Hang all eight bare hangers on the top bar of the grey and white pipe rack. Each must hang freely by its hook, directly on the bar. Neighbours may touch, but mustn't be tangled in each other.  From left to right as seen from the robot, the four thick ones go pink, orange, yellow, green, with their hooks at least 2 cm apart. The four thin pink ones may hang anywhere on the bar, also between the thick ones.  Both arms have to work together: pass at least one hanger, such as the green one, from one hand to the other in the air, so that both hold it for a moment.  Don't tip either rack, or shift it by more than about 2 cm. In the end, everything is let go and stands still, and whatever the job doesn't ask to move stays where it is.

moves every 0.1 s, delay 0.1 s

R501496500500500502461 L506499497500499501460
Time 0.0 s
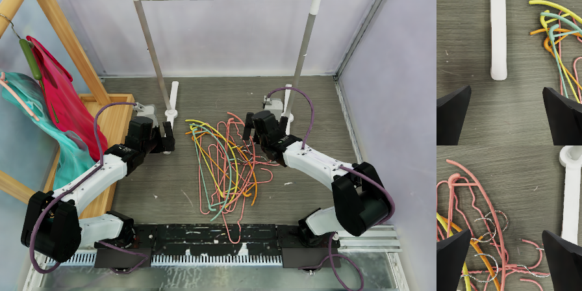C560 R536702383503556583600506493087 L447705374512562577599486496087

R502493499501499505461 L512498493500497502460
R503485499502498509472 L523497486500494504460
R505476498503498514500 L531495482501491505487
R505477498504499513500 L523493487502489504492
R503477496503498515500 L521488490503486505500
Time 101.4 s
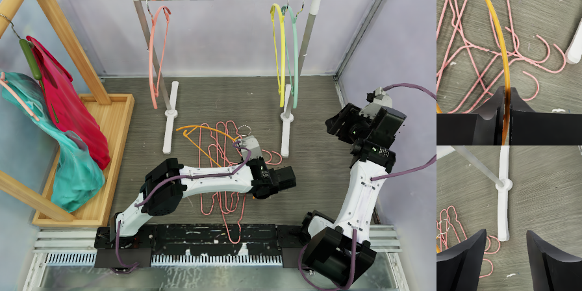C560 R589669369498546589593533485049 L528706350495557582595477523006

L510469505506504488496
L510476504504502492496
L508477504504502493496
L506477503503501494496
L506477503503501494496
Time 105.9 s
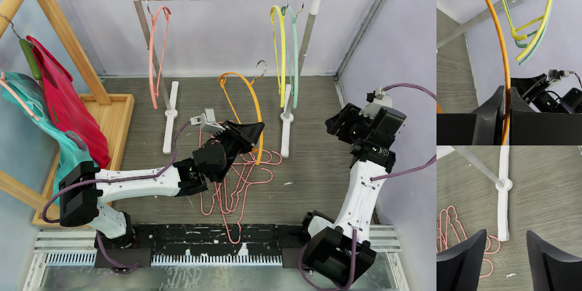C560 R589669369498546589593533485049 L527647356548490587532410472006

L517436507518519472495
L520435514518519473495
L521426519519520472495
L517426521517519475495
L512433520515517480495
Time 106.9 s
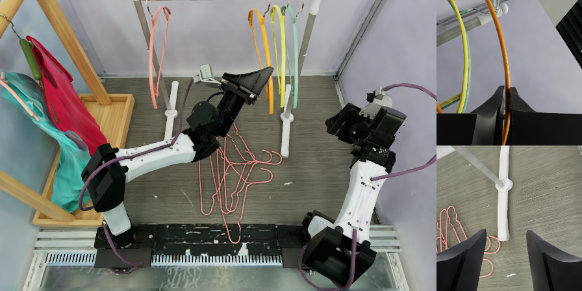C560 R589669369498546589593533485049 L530616375548453574491414451006

L512489497505510498495
L511490496505509498495
L510490495505509498495
L510491495505509499495
L510491495505509499495
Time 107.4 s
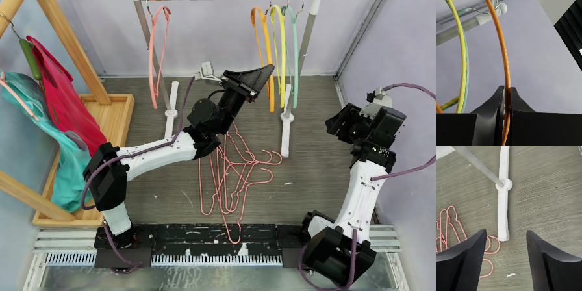C560 R589669369498546589593533485049 L531616375549453573490414451006

L510491495505509499495
L509490495506508498495
L509489495506508498495
L509489495506508498495
L508489495506508498495
L508489495506508498496
L508489495506508498495
L508489495506508498495
L509489495506508498495
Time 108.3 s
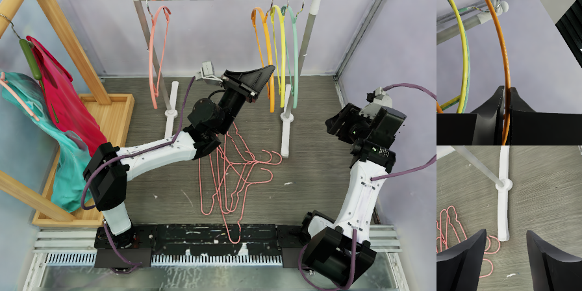C560 R589669369498546589593533485049 L531616375550453573490413451006

L508490494505508498495
L506492493505507498495
L505493492504506498496
L504493492504506498495
L504493493504505498495
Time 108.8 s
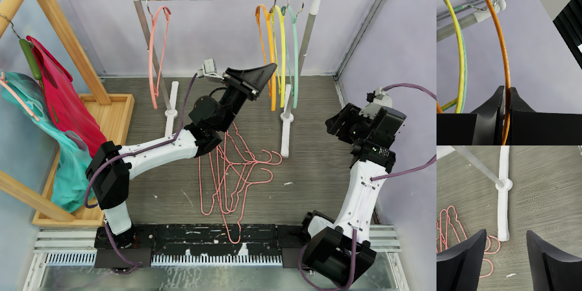C560 R589669369498546589593533485049 L532615376551452571489414450006

L504493493504505498495
L504493493504505498495
L503493493504505498495
L503493493504505498495
L503493493504505498495
L503493493504505498495
L503493493504505498495
L503493493503504499495
L502495495503503499495
L501496497
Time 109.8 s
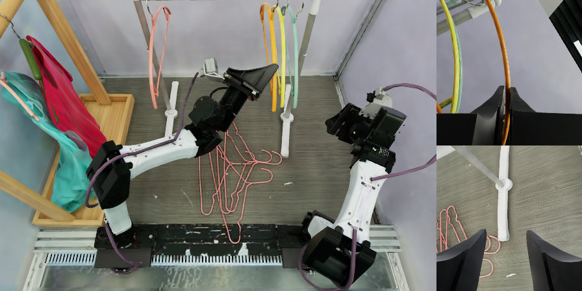C560 R589669369498546589593533485049 L533614375553450568486415449006

L500497498
hold
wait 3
L500500507
L500501514
L500503520
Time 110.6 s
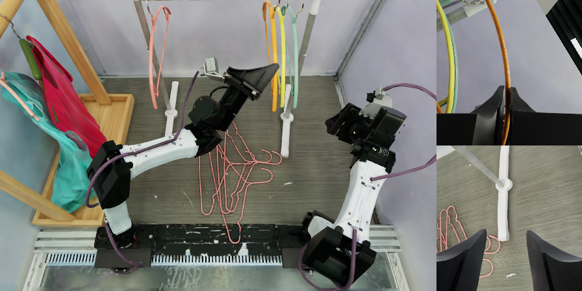C560 R589669369498546589593533485049 L533613375554448567485416447006

L500505522
L501508520
L502509517
L503512514
L502514512
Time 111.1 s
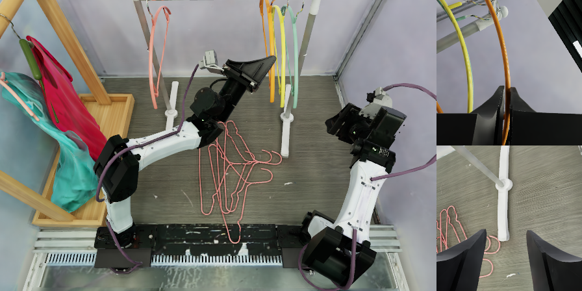C560 R589669369498546589593533485049 L533616384553449567486416447006

L501515509
L500514506
L500512503
L500512502
L500515501
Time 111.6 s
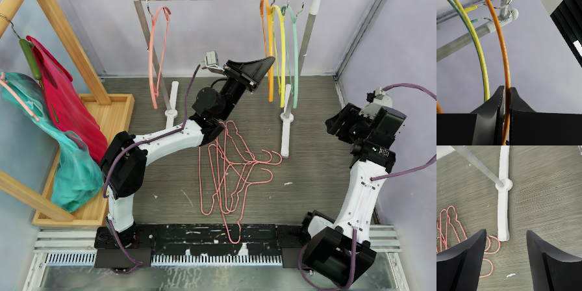C560 R589669369498546589593533485049 L533620387553448567485417447006

L501518502
L501519502
L501521502498500503495
L501523502498500503495
L501521502498500503495
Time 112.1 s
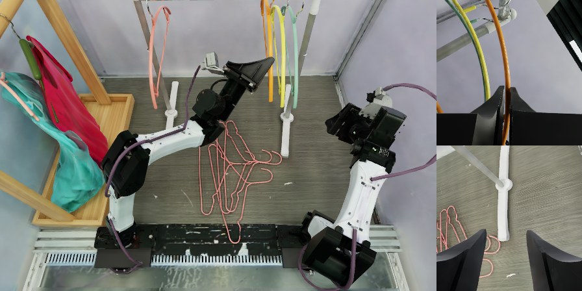C560 R589669369498546589593533485049 L533621387553446566483418446006

L502519502498500503495
L502517502498500503495
L502516501498500503495
L502516501497500503495
L501516502497499503495
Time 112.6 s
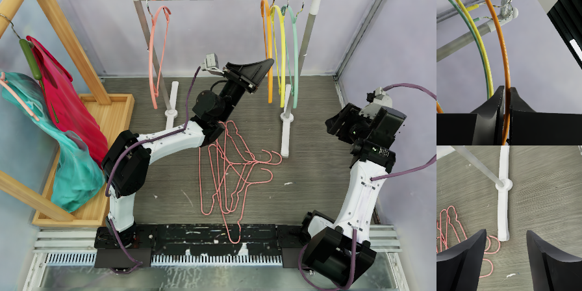C560 R589669369498546589593533485049 L533622387553446565483418445006

L501516502497499503495
L501516502497499503495
L501516502497499503495
L501516502497499503495
L501514502497499503495
L500508501
L500502501
hold
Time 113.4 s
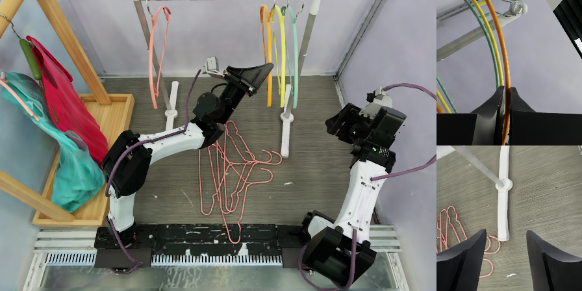C560 R589669369498546589593533485049 L533626387554448566485416447006

hold
hold
L499500501500499500527
L499500501500499500527
L500500501500499500524
hold
